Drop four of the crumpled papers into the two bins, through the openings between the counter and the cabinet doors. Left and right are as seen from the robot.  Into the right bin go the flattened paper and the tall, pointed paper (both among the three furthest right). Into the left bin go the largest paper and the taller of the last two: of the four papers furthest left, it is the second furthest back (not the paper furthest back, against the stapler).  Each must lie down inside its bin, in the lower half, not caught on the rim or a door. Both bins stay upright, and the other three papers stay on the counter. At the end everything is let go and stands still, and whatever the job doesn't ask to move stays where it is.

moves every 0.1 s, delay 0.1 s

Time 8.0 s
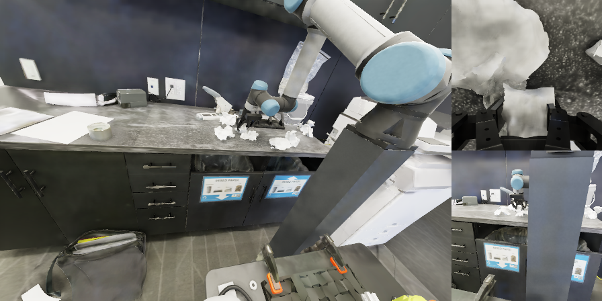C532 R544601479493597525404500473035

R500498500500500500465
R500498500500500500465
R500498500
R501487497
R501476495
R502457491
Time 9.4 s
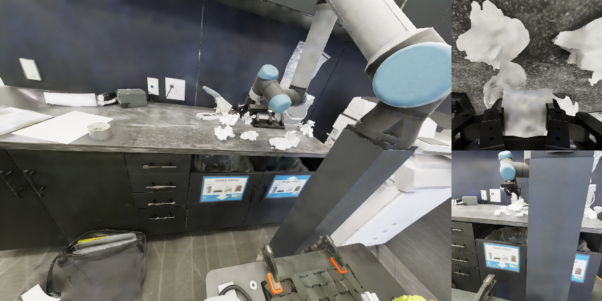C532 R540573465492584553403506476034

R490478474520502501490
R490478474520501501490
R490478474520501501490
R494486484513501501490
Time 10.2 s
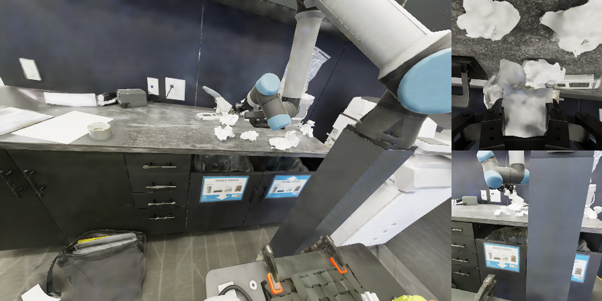C532 R535563453493562578402511482034

hold
R496505493500499500490
R485523471500495501490
R473547441500491501490
R470568411500487502490
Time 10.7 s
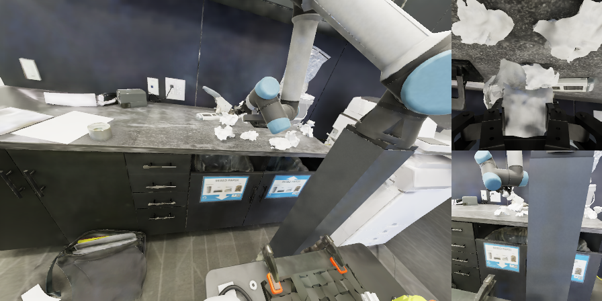C532 R532568446490562578403511479034

R478581391499485501490
R494586381499483502490
R512583384500483501490
R527572399500485502490
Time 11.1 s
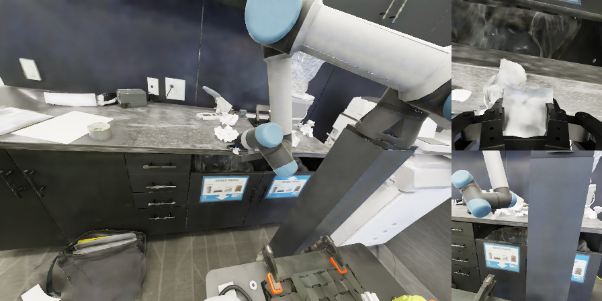C532 R526596407474562574409508460033

R532556423500488501490
R525535453500492501490
R513516479500496500490
R504504495
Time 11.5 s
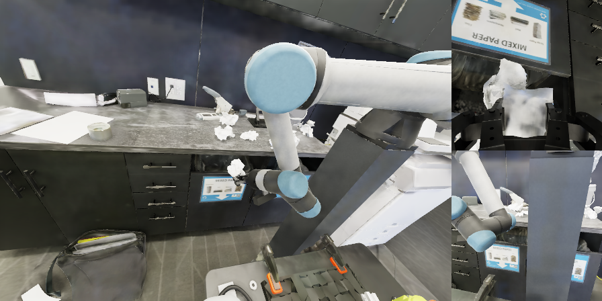C532 R535615382462561569415507448033

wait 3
R498503503
R492509511501501502490
R483517522502503504490
R475525535503505506490
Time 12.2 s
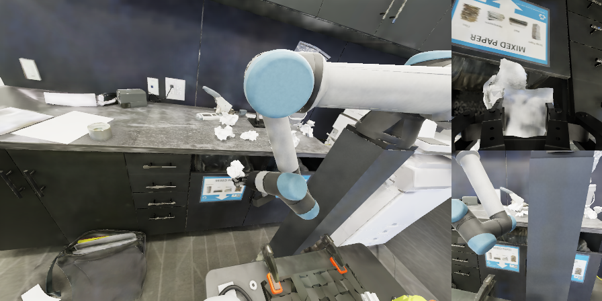C532 R534617383462561570415506448033

R471530547503506507490
R471533558505506508490
R474533567506507509490
R478531574508507509490
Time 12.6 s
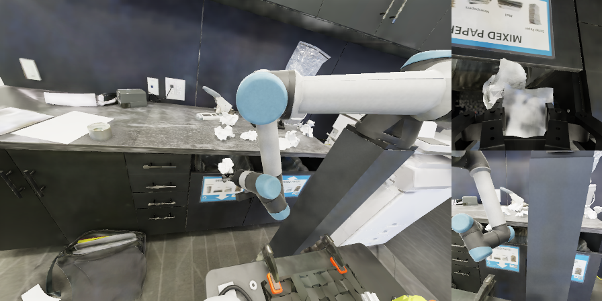C532 R522630404461551577410499456033

R485527578509508509490
R492522578510508508490
R500517574510508507490
R505513566509507505490
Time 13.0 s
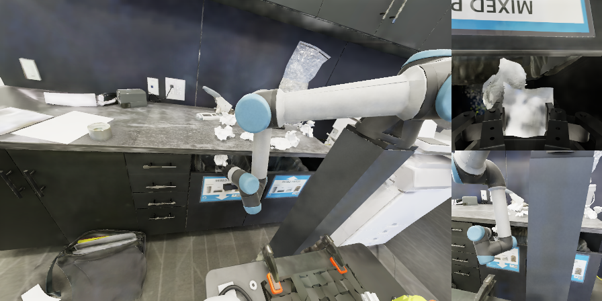C532 R517638433465537586407493465033

R509509555509506504490
R509506542507505502490
R507503526504504501490
R504502511
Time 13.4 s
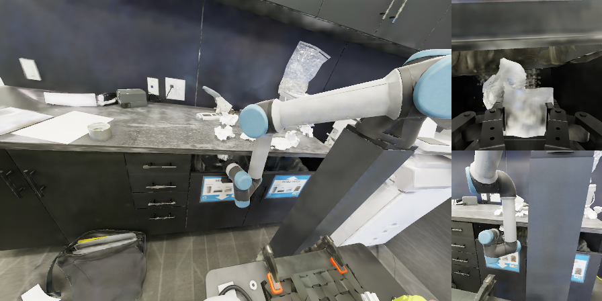C532 R519640449469528591405493470033

R501501502
hold
hold
hold
R501501500501499500540
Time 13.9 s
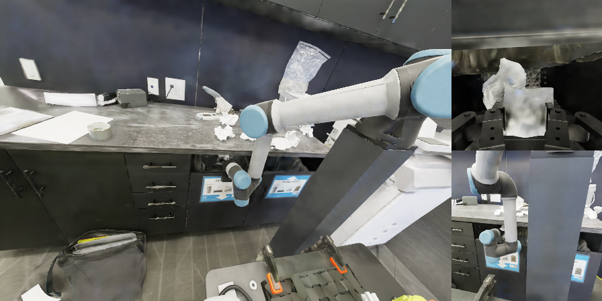C532 R520640450470528591405493471033

R501501500501499500540
R501500500500500500540
R500499499500500500540
R501496496500500500528
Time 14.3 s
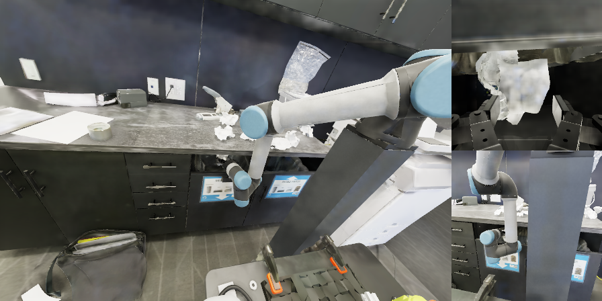C532 R520641450470528591405493471069

R502493492500500500516
R502494494
R500496498
R499498500
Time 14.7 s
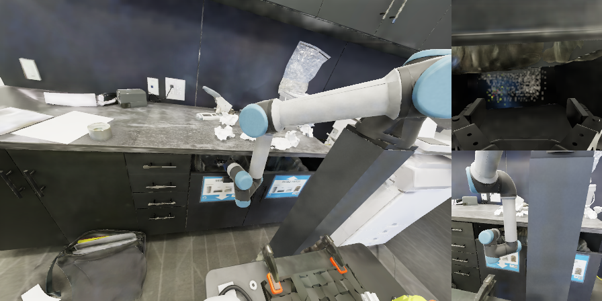C532 R521639448470528591405493471085

R499498500
R499498500
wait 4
R501501495501499500500
R503502489502498500500
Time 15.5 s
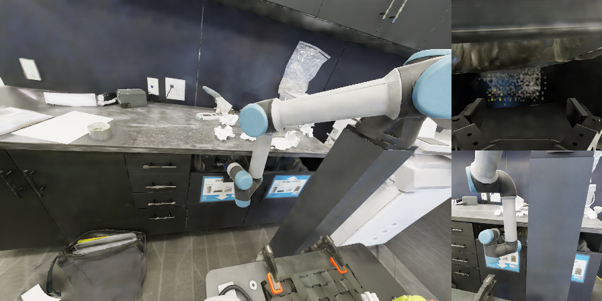C532 R521639448470528591405493471085

R505503484502497500500
R505503488
R505504488501498499500
R506505486
